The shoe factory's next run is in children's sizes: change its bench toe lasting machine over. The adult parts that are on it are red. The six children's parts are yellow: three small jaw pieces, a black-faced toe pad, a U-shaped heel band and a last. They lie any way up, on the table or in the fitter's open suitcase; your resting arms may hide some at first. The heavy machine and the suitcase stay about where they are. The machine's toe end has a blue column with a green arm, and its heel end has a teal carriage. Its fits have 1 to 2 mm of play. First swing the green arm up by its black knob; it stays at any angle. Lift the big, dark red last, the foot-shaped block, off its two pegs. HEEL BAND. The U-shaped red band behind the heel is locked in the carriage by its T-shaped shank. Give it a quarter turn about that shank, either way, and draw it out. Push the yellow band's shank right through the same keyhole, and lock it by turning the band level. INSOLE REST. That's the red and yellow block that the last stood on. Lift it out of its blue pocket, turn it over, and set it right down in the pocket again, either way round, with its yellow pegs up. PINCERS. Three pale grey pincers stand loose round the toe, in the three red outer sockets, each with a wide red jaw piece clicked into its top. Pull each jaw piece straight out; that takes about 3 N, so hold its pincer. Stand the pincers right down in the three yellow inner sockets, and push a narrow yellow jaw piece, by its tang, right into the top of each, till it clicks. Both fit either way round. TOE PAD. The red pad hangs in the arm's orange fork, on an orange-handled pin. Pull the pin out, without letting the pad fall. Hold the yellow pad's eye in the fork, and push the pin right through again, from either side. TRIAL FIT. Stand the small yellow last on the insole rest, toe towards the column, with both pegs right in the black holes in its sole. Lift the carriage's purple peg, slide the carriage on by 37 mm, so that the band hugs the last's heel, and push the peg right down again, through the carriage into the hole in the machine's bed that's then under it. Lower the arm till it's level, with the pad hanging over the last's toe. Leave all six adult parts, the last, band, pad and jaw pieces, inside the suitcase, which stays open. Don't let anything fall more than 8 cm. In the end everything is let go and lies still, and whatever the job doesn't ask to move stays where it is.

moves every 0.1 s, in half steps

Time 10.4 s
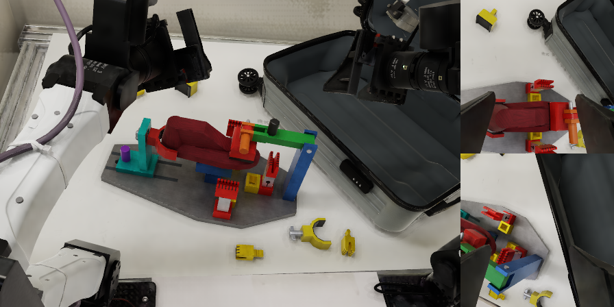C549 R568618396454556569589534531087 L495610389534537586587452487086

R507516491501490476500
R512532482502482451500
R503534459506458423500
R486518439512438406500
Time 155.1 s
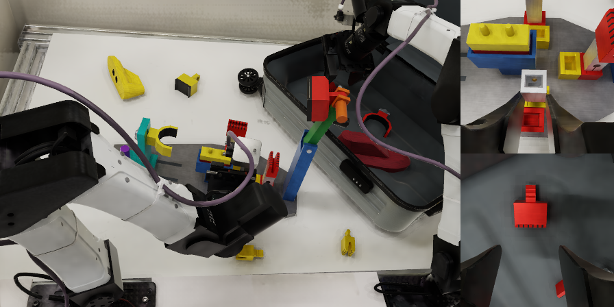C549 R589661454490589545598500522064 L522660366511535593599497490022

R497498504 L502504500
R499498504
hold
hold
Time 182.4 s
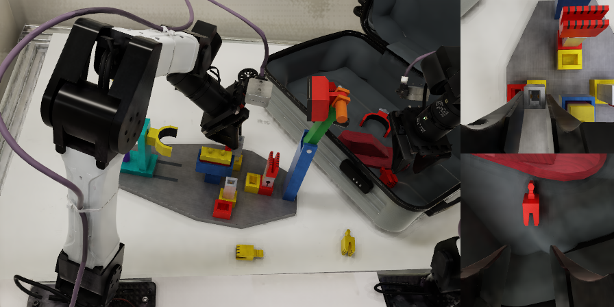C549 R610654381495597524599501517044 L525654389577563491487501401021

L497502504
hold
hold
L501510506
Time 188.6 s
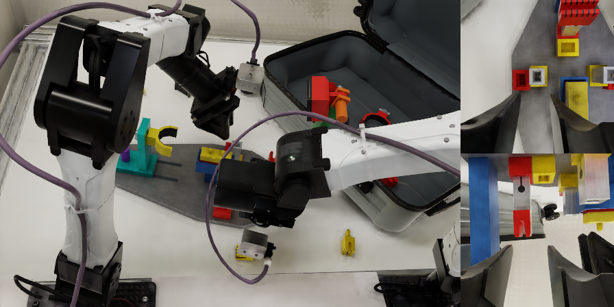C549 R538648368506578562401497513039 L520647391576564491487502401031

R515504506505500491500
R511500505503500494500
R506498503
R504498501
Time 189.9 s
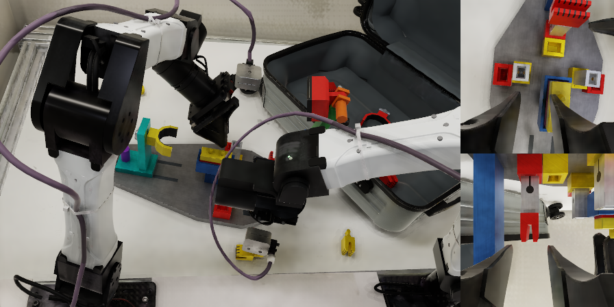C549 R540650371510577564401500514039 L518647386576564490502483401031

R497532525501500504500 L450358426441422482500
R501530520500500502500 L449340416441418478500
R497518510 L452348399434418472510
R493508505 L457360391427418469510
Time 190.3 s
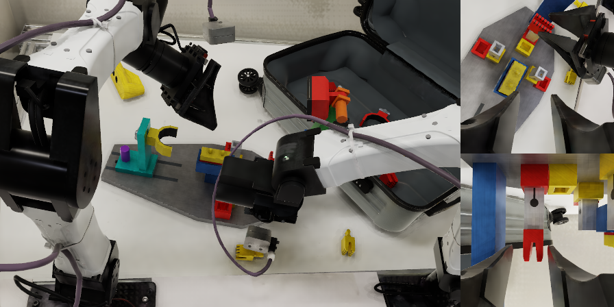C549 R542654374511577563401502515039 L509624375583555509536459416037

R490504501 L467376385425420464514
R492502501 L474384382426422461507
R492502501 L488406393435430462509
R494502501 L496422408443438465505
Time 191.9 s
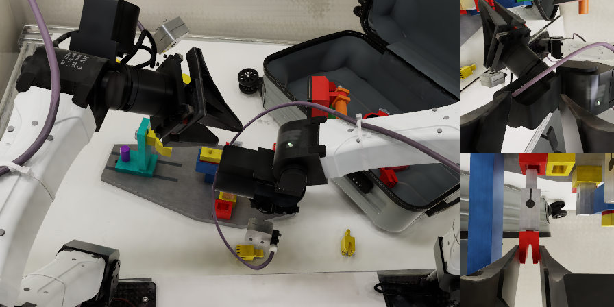C549 R541647374511577563401503514020 L513605352584542533550415483051

R487466494504512534490 L499498526512494502500
R476476487510524559490 L499498522514494502500
R467460476515536595490 L499498522514494502500
R463442467518544621490 L499498520513494504500
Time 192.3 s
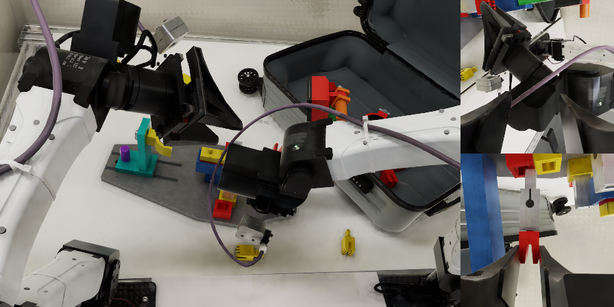C549 R541648373503576564404484524020 L513606353584542535550415483051

R458418453513546642490 L498496518512496502500
R453402452509548658490 L498494512510496503500
R456398455495550662490 L499494508506498501500
R461400461483548664490 L499498504
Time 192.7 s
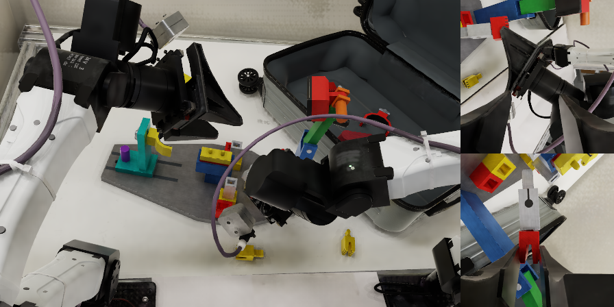C549 R538640366471567568437433539020 L513605355583542538551416480051

R452406460463542662490
R448410454448534660490
R444402457438528659490 L499498496
R440396459430522658490
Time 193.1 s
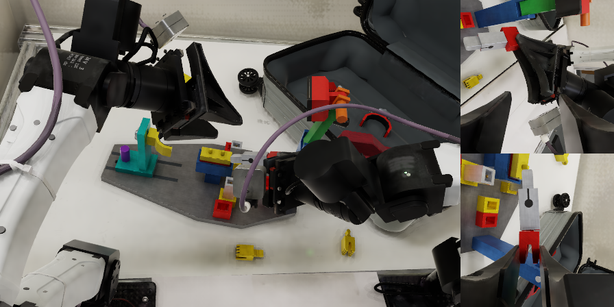C549 R537632361445552566495420559020 L513605355582542538551417480051

R438388456422516656490
R439382454415510654490
R441384453412502645490
R445386449411494637490
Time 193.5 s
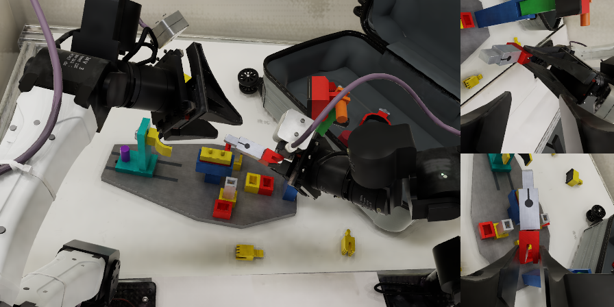C549 R533625357425534558541456580020 L513605355582542538551417480051

R451398452420490615490
R458408455432488598490
R469420466453488573490
R479428477471492554490
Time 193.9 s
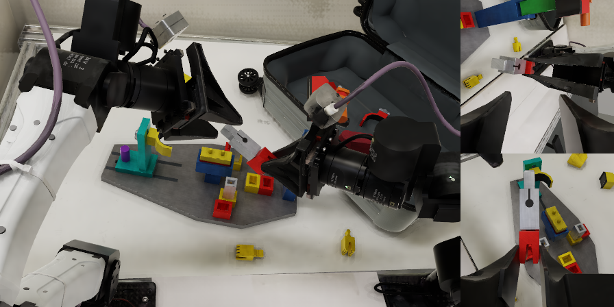C549 R530622354417524550551495586020 L513605355582542538551417480051

R484430484483492543490
R484430486491494536490
R486432488494494533490
R486434488496494531490
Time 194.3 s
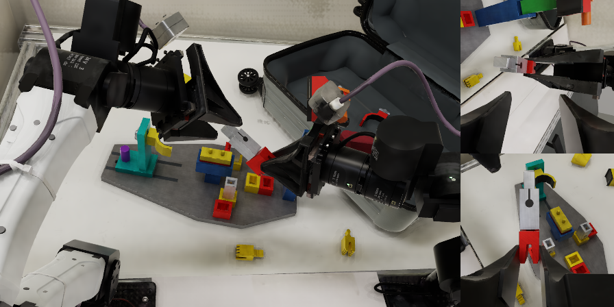C549 R530622353417523550552501586020 L513606355582542538552417481051

R486434488498492531490
R486434488498492531490 L502496500
R487438490500494528490 L502496500
R489450493499496522490
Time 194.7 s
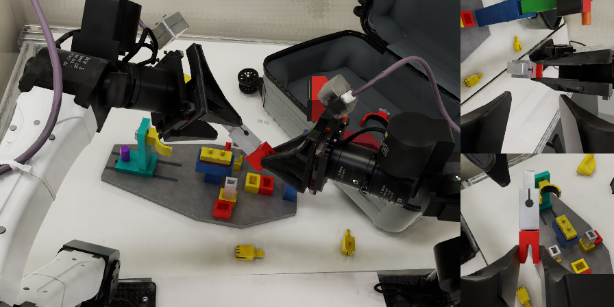C549 R529617352414516548550507587020 L513606355582542538552417481051

R492468497500498514490 L500496500
R494484497501498506490
R496492499
R498496500
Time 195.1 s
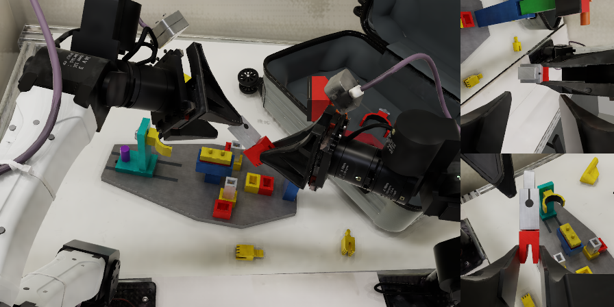C549 R528614352413512547548509587020 L513605355582542538552417480051

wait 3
L508502511502496500500
L515506522504494499500
L526512527504492499496
L532520532504492499500
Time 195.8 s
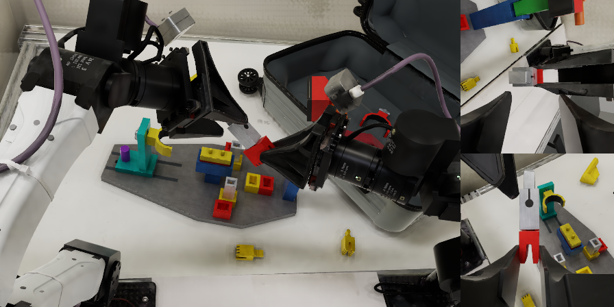C549 R528614352413512547548509587020 L515604355583540538550417478051

L532532526498494500493
L527538523494494503500
L517534522494492503500
L509526521496492503500
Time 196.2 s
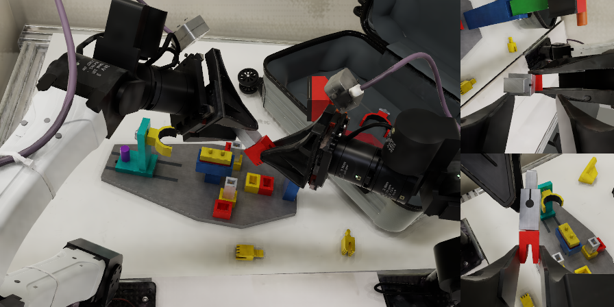C549 R528614352413512548549509587020 L520607355584541535550416478044

L503520520498490502500
R498496498 L501518520500490502500
R498496498 L501518520500492502500
R498496498 L501518520500492502500
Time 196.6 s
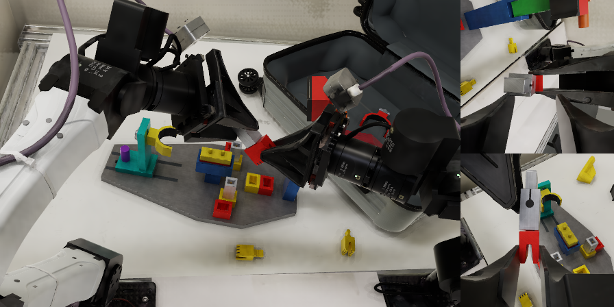C549 R528614353414513549550508586020 L520607356584541535550416478044

R497496496 L500516516500492502500
R497492494 L500512514500494502500
R497492492 L499506510502496502460
R495490493499496506490 L499502506502498502460
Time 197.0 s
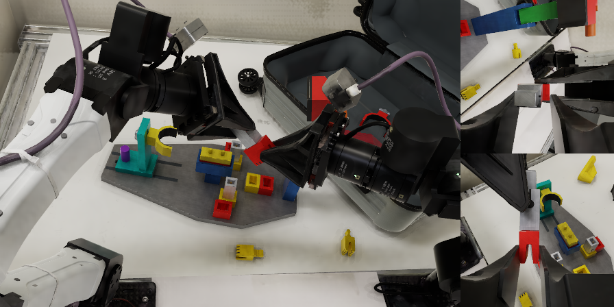C549 R528614353413513548549508587020 L520609358582542539552417480027

R500496498 L500500498500500500468
L499500494498502500479
L499500494498502500478
L499500494498502500478
R501514496499498496490 L498494500502500500490
R505528493499498490490 L497490506504498499490
R507540491498498486490 L497486510508496499490
R511550491496496482490 L496482515510496499490
R511556491495496480490 L496480517512494498490
R513562488495496476490 L494478519512494498490
R513562488495496476490 L491468511514500498490
R513562490495496478490 L489458506516504498490
R511552491496496482490 L486458504514506498490
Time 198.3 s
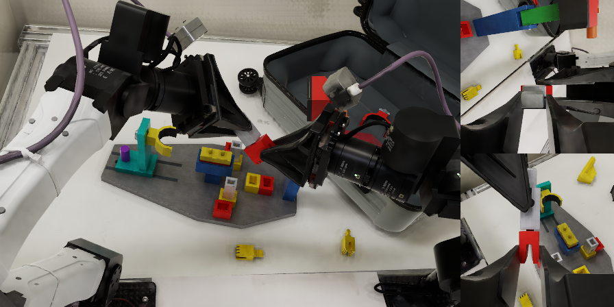C549 R528614353413513548549508587020 L520609359582542539552417480022

R509542493498498484490 L486462502512506498490
R515536494498502488490 L488468502508506499490
R522532497499508492490 L488474500506504499490
R528530496499510494490 L492488503502500500490
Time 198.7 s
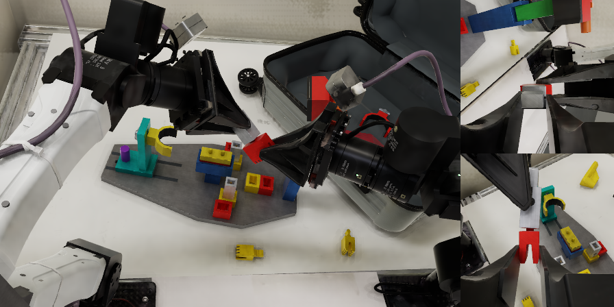C549 R528612352412510547548509587020 L519607358584541534550416478022

R530528498499510496490 L493504509498494502490
R532536498499508494490 L492506513499492504490
R536542497499508492490 L490508515501490506490
R532542496499504490490 L488508518503490506490
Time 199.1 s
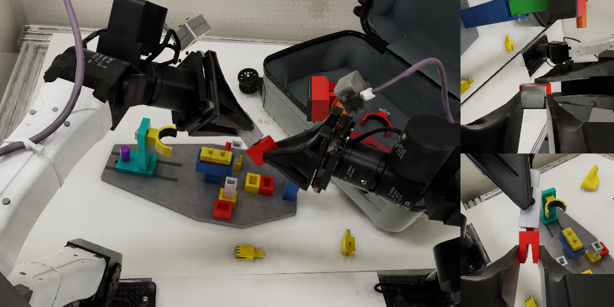C549 R529612350412507547548510587020 L520607356586540531548415479022

R526542497496500488490 L486506518505488505490
R522544499496502486490 L483506522505486507490
R522544501498502486490 L481508523507486507490
R522546501498502486490 L481508523507486507490
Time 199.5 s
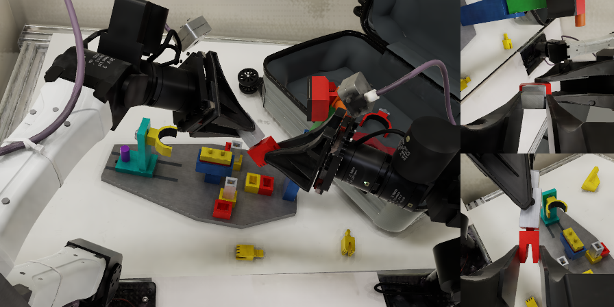C549 R529611350412506547548511587020 L520607356586540531547414480022

R522546501498502486490 L481508523507486507490
R522544501498502484490 L481508523507486507490
R522544501498502484490 L481506523507486507490
R522544501498502484490 L481506523507486509490
R522544501498502484490 L481506523507488509490
R522544501498502484490 L481506523507488509490
R522544501498502484490 L481506523507486509490
R522544501498502484490 L481506523507486509490
R522544501498502484490 L481506523507486509490
R522544501498502484490 L481506523507486509490
R500500500500500500490 L500500500500500500490
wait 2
L498502502
R502508502497506494490 L499502504
R503512506492510489490 L499500504
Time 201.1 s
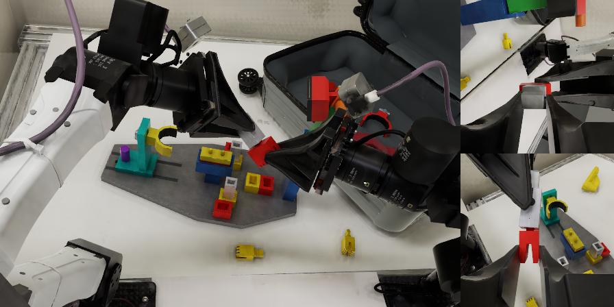C549 R529611350412505547547511587020 L520607356586540531547414480022

R503512506492512487490 L499500504
R505512505490514483490 L498502502
R504512503490514483490
R504512503492514483490
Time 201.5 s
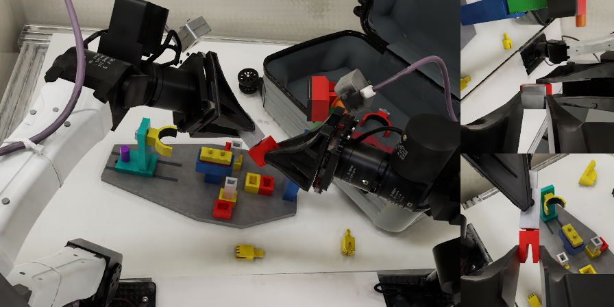C549 R529611349414510550551512585020 L520607356586540531547414481022

R504512503492514483490
R504510503492514483490
R502506502494512487490
R500502500495508491490
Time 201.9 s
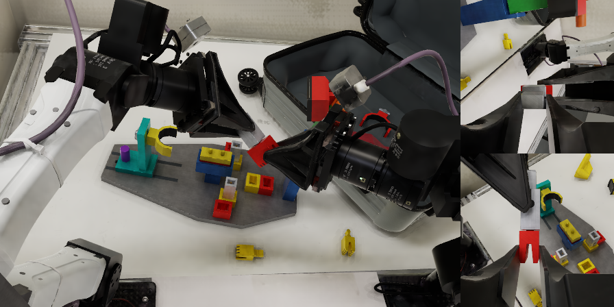C549 R529611349417515553555511583020 L520607356586540531547414481022

R502502500497504492490
R504504499499502494490
R504504499
R504504499
R505520495498500488490 L497496508504498499490
R509534493500498482490 L496492515508494499490
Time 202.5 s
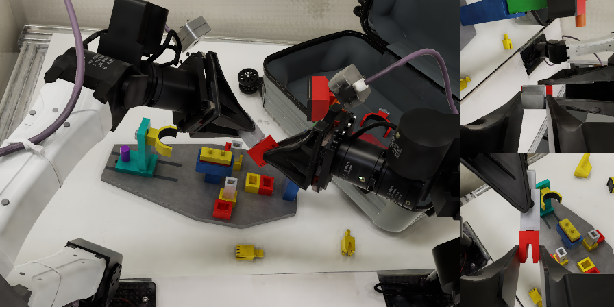C549 R529611349417516554556511582020 L520607356586540531547414480022

R513546492499498478490 L495488521510492501490
R515556490499496474490 L493484527514490500490
R517560490498496472490 L494480529514490500490
R519566487498496470490 L492478531516488500490
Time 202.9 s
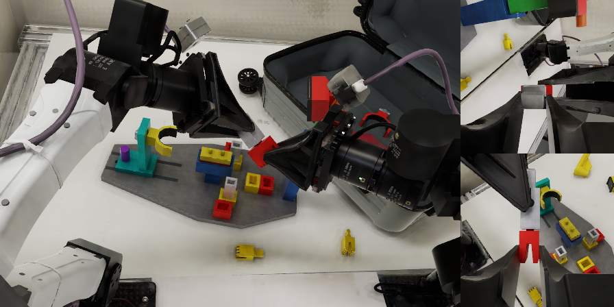C549 R529611349417517554556511582020 L520607356586540531547414480022

R526572486498498470490 L490474530516492500490
R536576483496500472490 L488472528516496500490
R536564481497500478490 L489472522512500498490
R532552482498500486490 L492472513508504499490
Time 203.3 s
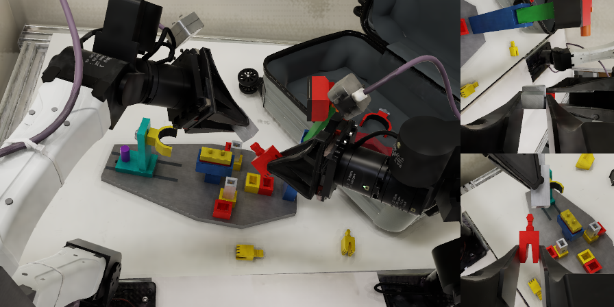C549 R531613346416520551554510584020 L518608360584541536550416481022

R532542496499506492490 L498470498503508496490
R531540506501510492490 L500472486499512496490
R518528512501510496490 L505476473497512494490
R508510517504510499490 L506480469495512493490
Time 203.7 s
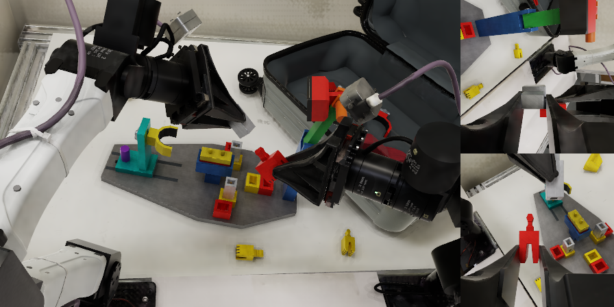C549 R532611343414516549551513585020 L517608362583543537552416482022

R507516521504512497490 L508480471495512493490
R509524521503512492490 L508478471497512492490
R511532521502512488490 L509478473497512492490
R513538521502512486490 L509478473497512492490
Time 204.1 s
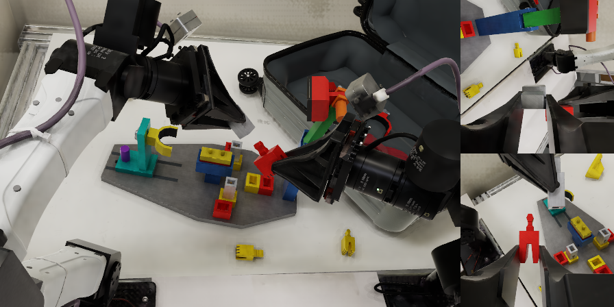C549 R531609343414513549550515585020 L517608361583543536552416482022

R513538521502512486490 L507478473497512492490
R513538521502512486490 L509478473497512492490
R513538519502510486490 L507478477497510492490
R510536517502508486490 L506478483501508494490
